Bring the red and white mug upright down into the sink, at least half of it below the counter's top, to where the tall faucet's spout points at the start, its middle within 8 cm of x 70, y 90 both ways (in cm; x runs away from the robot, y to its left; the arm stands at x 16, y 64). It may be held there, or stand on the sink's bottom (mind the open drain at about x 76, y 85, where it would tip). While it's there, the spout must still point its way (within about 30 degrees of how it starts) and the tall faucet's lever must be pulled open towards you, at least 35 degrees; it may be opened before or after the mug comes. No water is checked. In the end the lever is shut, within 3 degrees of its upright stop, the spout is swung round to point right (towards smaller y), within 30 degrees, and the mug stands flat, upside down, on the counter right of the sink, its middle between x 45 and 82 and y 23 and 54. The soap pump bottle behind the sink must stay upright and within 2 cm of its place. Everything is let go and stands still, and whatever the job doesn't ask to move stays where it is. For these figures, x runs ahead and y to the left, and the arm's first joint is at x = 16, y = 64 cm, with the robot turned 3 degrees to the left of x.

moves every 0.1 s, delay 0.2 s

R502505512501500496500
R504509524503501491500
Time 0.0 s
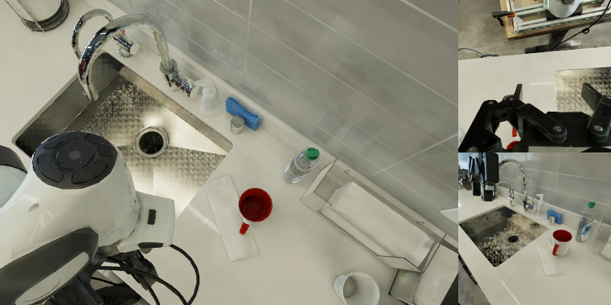C574 R454655241487594469425511565087e377585181

R504513532503500488490
R504514531504500488490
R504512529504501489492
R504512529504501489493
R504512531504501488493
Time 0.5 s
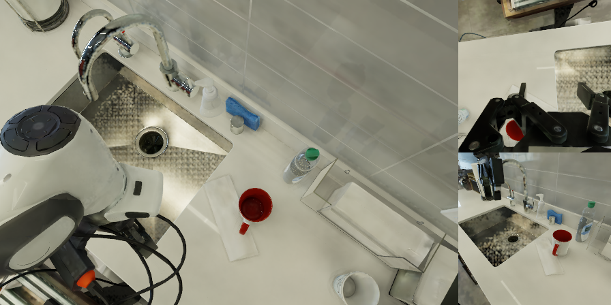C574 R456661256505597475429521567077e376585182

R505514533505500488495
R504514532505500488494
R505513532505500488493
R504512531505500488493
R504513531506500489493
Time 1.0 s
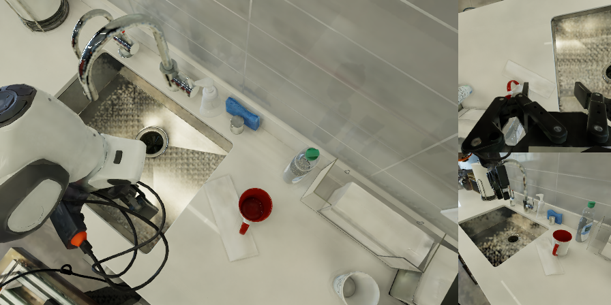C574 R458668274526595484435529570063e376584185

R504513531507500489492
R503512531507500489495
R503512531507499489492
R504512532508499489492
R504512530508499490494
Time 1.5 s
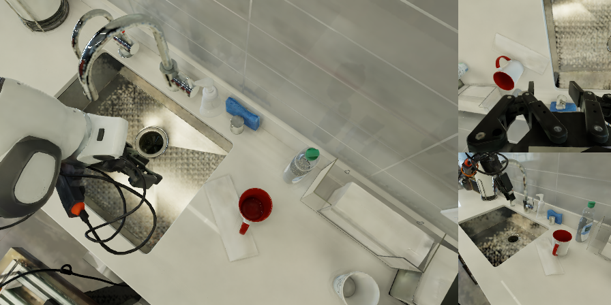C574 R459675292546589497441533574051e379584190

R503512530508498490492
R503511532509497490492
R502511529509497491494
R503511529510497492492
R503510532511496492492
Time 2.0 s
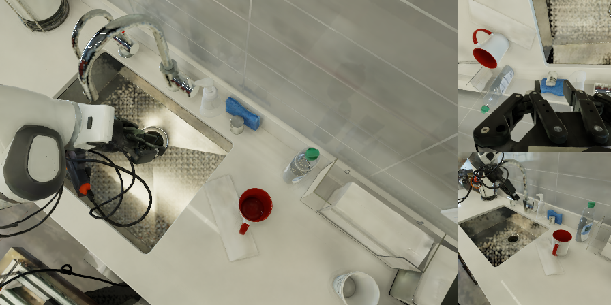C574 R460681307559580511443531576039e382585197

R502510529510496493494
R502509530511495494500
R502506533513494494500
R501507526510495496500
R503508527511494497500
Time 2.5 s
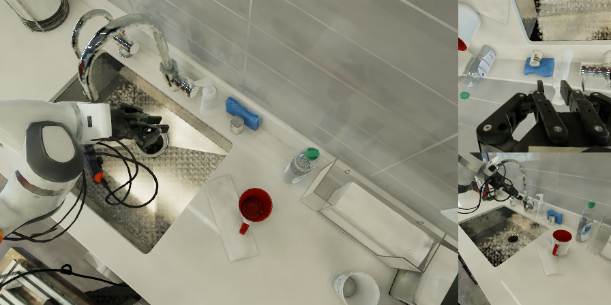C574 R460685323566568532439522576031e389587204

R501506532514491496500
R502507523510493497500
R504507519508494499500
R500500522509493499500
R501505521510492499500
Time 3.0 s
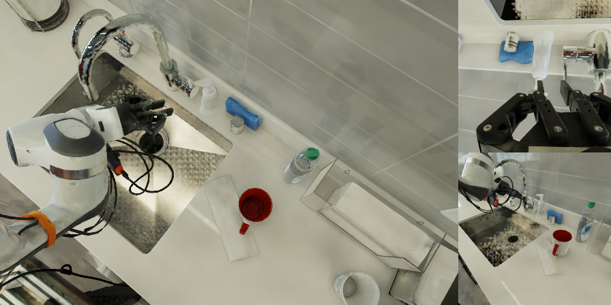C574 R461689335564558550432512572031e397590212

R503506513506496499500
R502501511505496499500
R501500510505496500500
R503503510505495500500
R504504508503496500500
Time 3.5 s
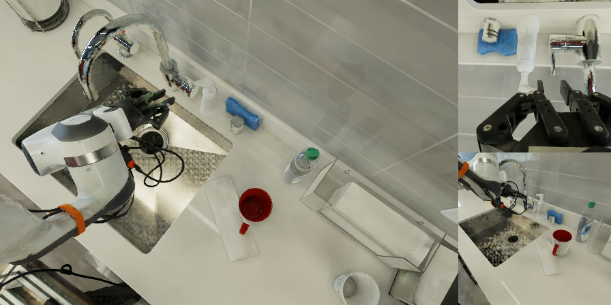C574 R462691342559550563425505566031e401592216

R501501508503497500500
R501501508503497501500
R502502508504496501500
R503502506503497500500
R501501503
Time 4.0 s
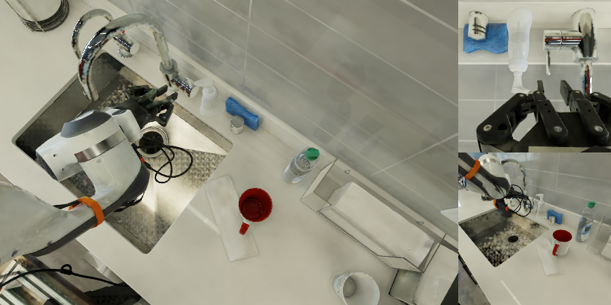C574 R463693346554546570421500561031e404594218

R499499502
hold
hold
hold
R505505508
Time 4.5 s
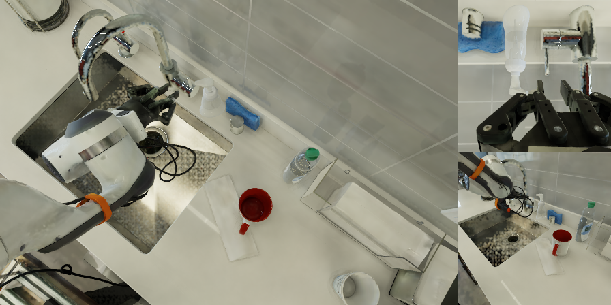C574 R463693347554546571421500561031e407596220

R510510515
R513516521
R512515520
R508509515
R507506512
R507506510
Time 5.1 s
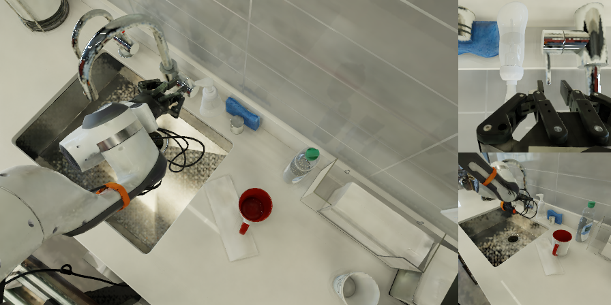C574 R469699355554546571421500561031e413602226

R507507510
R505506507
R504503506500500500492
R504502505500500500492
R504503506500500500494
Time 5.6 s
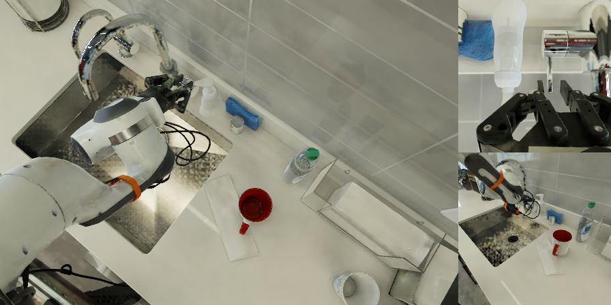C574 R472702359554545571421500561026e416606229

R504504506
R504504506
R503502504
R501501501499500500476
R499499500499499500476
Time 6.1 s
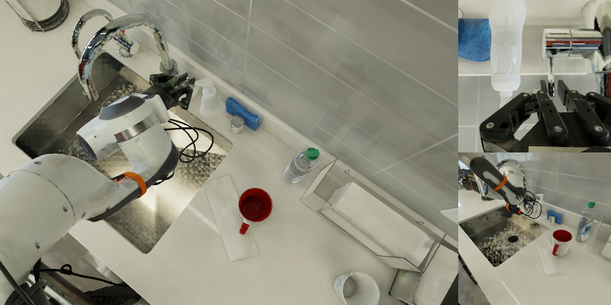C574 R474704361554545571421500561023e418607230

R500499500500500500480
R500499500500500500490
R499499501500500500490
R499499501500500500490
hold
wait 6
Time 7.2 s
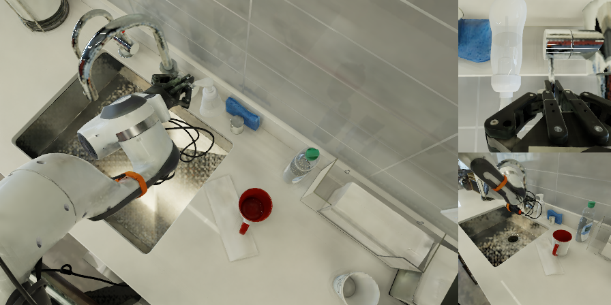C574 R474704361554546570421500561010e417607230

hold
R496500495
R492501490
R489503485
R488504484
R490506486
R490507486
R491508487
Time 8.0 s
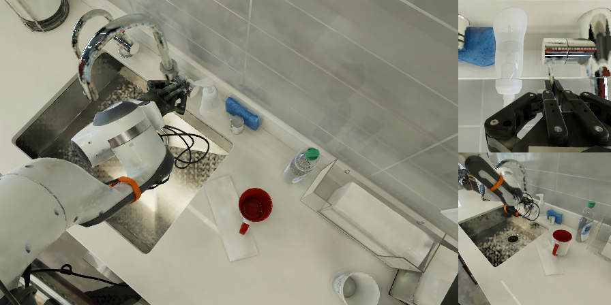C574 R470705356554546570421500561010e416605228

R492508488
R493507490e506498492
R495505493e507499492
R496505493
R496505493
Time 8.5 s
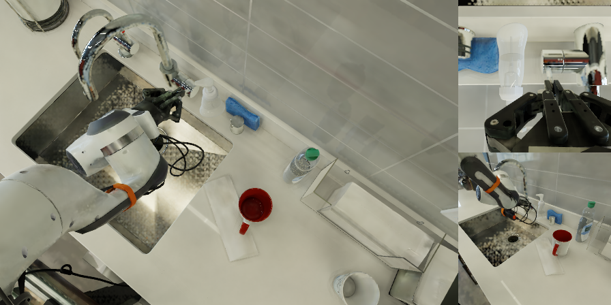C574 R467708353554546570421500561010e416603226

R495507492
R494508491
R495507492
R496505494e506500494
R497503495e506500494
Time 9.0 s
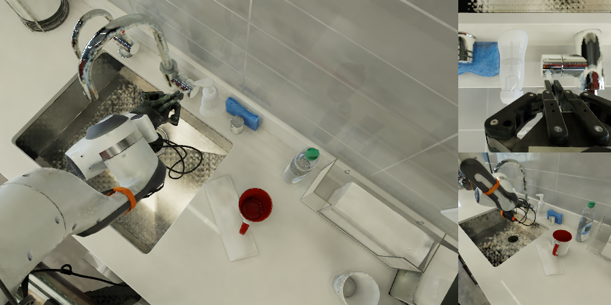C574 R466710351555545570421500561010e417603225

R497503495
R498503495
R498503495
R498503495
R498503495
R498503495
R499501498500500500518
R500500500500500500518
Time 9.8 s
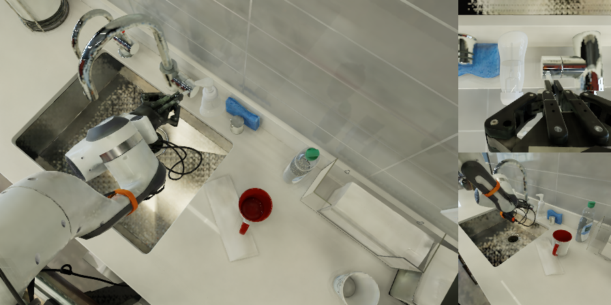C574 R465710351554545571421500561010e417603224

R493494491500500500519
R487489480500501500510
R485487470498506505500
R487488470497511509500e479481481
R494494475496514511500
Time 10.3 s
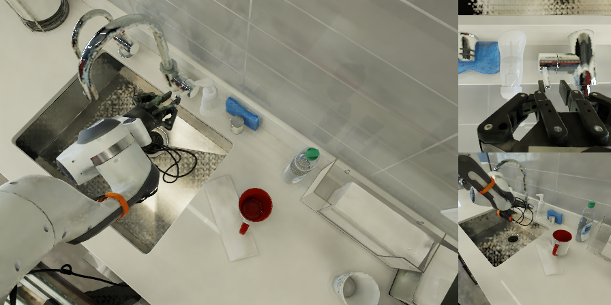C574 R460705345555547569423498563029e413599221

R500499476496515511500
R503500476496515511500
R505498476497515512500
R507500474497515512505
R508501474497515513505
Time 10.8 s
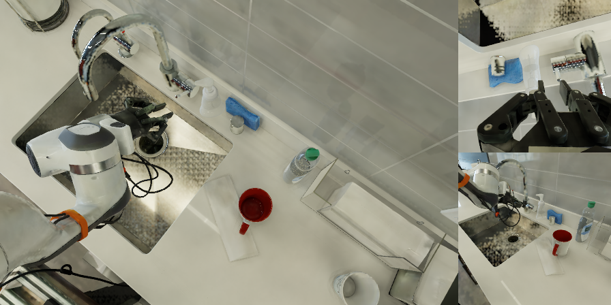C574 R459702334560562551444486582029e405593214

R510501474498515513506
R510500475498514513500
R511501474499514513500
R510501475499514513500
R511501475500514513500
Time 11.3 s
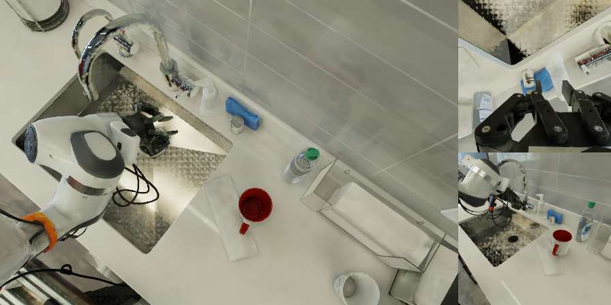C574 R465701321554578533477477594037e400590209

R511502475500514513500
R512502473500513513500
R511502472501513514500
R511502471502513514505
R511503470502513514505
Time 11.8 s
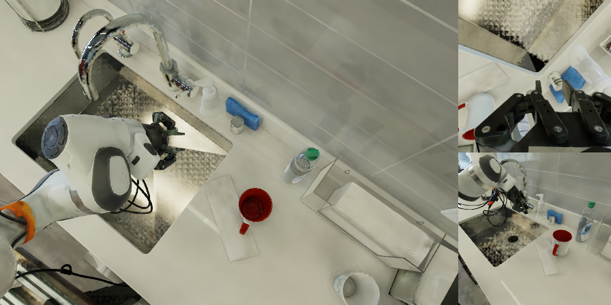C574 R471700310542588523505472596037e397588205

R511503470503513513505
R511502469504513513500
R511502468505513513500
R510501468506512513500
R509501468507512512500
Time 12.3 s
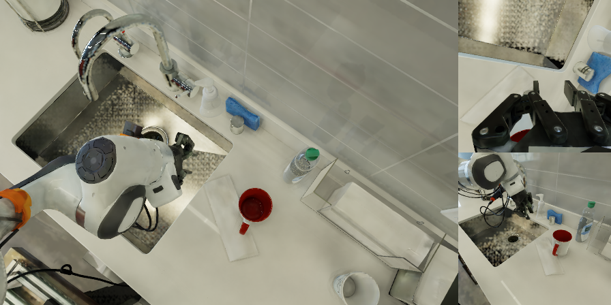C574 R478700296526594522536469588043e393587202

R508501468508512512500
R507502469508512512500
R508502470509512512500
R507502470510511511505
R507503470511511511505
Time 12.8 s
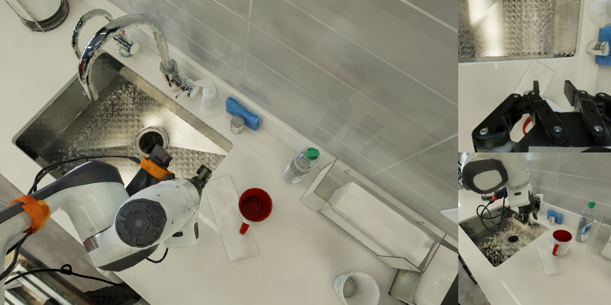C574 R484699279511593534565467569043e390586198

R506504470511511511500
R507504471511511510500
R507505472512511509500
R506505473513511509500
R506506474513511508500
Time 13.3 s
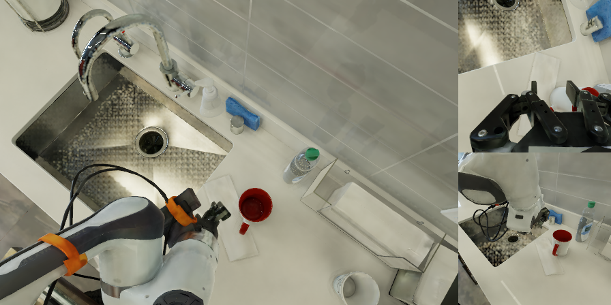C574 R488700266504586551582468548048e391585195

R507507475513511508500
R506508477513511507500
R507509478513511507500
R507509480514512507500
R507509482514512506500
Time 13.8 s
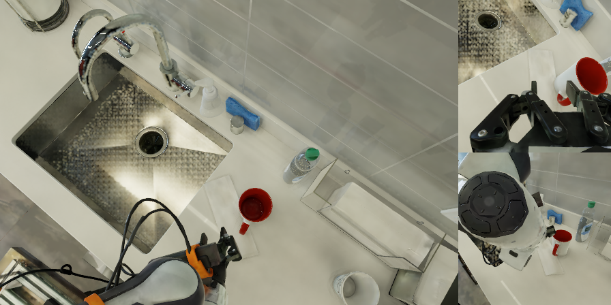C574 R492702254506572569594472520048e394585192

R507510482514512505500
R506509484514511505500
R503507491508506503500
R503507492507506503500
R504505494509508504500
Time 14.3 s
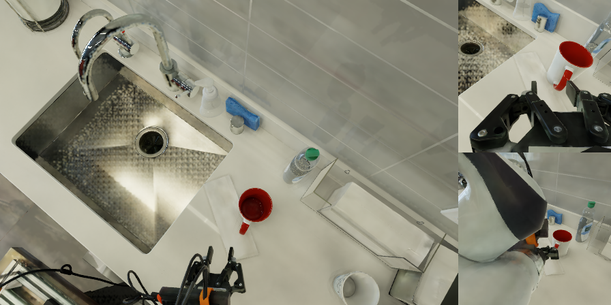C574 R497705246516554583598479494048e400587190

R503507491509508503500
R503508491508507502500
R503505495508507503500
R502506494509507503500
R501506494506505502500
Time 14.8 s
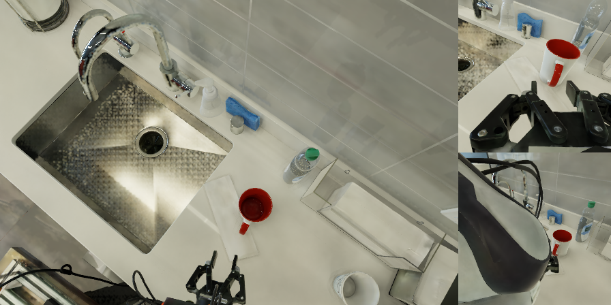C574 R499706244525543587597486479048e405588189

R501505495509507502500
R502503497513511503500
R500506495515513503500
R499505496514512503500
R499501500508507502500
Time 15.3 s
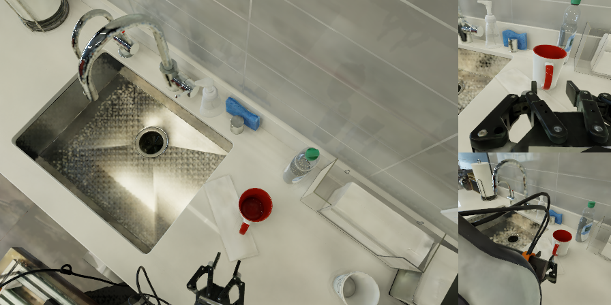C574 R501707241540524588591498459048e409589188

R499502499
R499502499
R498502499
R498502499
R498502499
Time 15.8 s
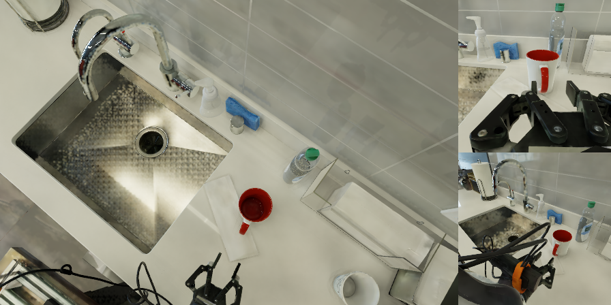C574 R501708241544521587589500455048e412590187

R498501500
hold
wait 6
R505504509
R511508519
R517512528
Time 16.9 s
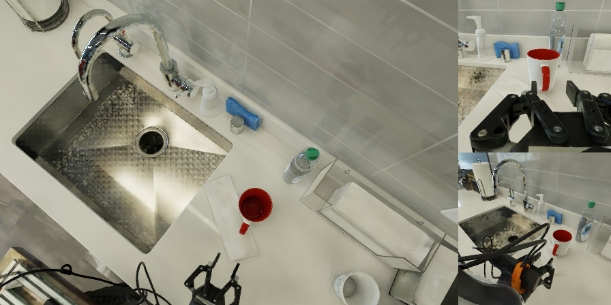C574 R500708242544521588589501455048e413591188

R518513529
R514509520
R512506517
R511505515
R510506517
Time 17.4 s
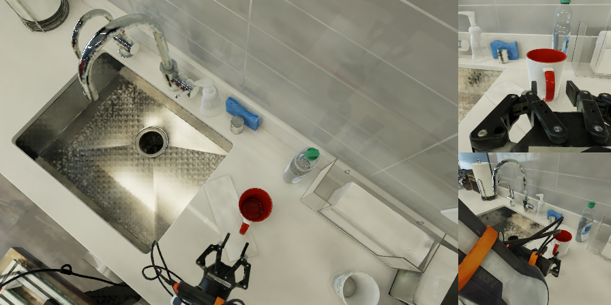C574 R507712254543521588590501455048e420594192

R506505510
R505503507500500499492
R506502506500500499492
R506503509500500500494
R505504508
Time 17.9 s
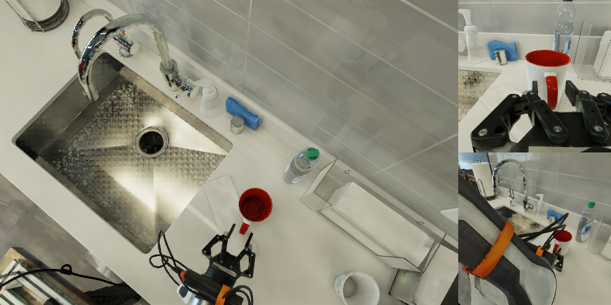C574 R510713260543521588590500456040e423596194

R505503507
R505503506
R505504507
R503503505
R502502502500501500460
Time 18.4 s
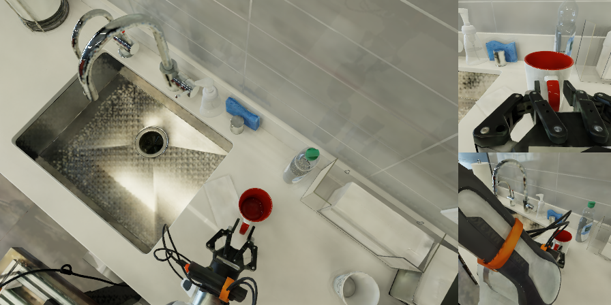C574 R512715263543521588590501456040e424597195

R502501500500501500460
R501501500500500499463
R501501500500500499474
R501501500500500500478
R501501500500500500478
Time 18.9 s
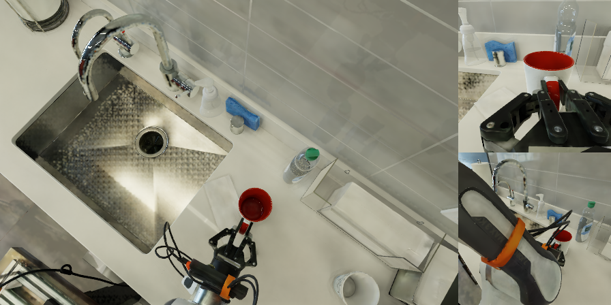C574 R512715264543521588590500456021e424597195

R501501500500500500478
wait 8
R500489500
R500476500
R491466507500496500490
R481463514501491500490
R473480520501489500490
R472492521502489500490
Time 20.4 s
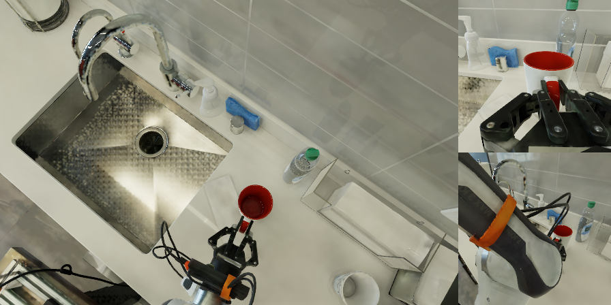C574 R509705267538522590592500461021e419594195

R470497523502490500490
R482495514501494500490
R482496513501494500490
R475498517501492500490
R468500523502490500490
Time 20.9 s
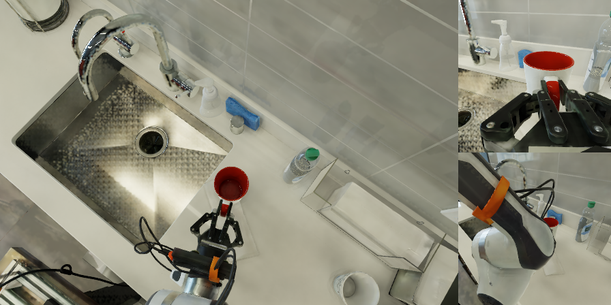C574 R497705275524522594597500475021e416593196

R481498515501494500490
R483498512502495500490
R477500515502493500490
R468502522502491500490
R481500514501494500490
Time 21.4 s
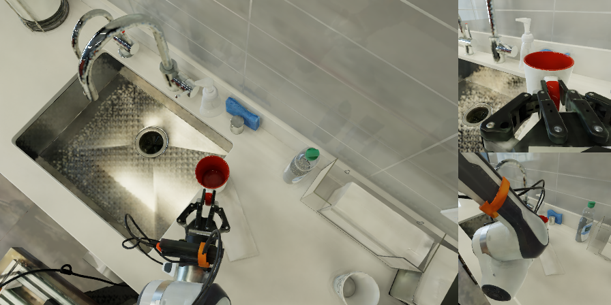C574 R482708286509522597600501491021e416593198

R483499512501495500490
R477501515501493500490
R468504522501491500490
R480501514501494500490
R483501511501495500490
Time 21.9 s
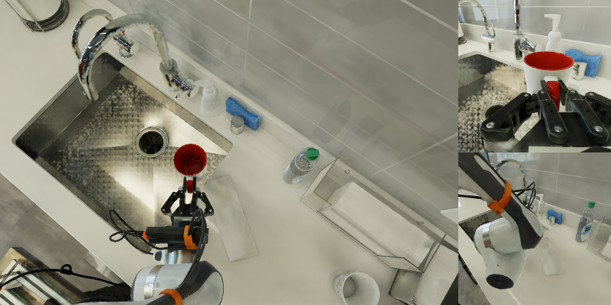C574 R471711294498522598600501502021e417594201

R478502514502493500490
R468506521502491500490
R481502514501495500490
R484501511501495500490
R478502514501493500490
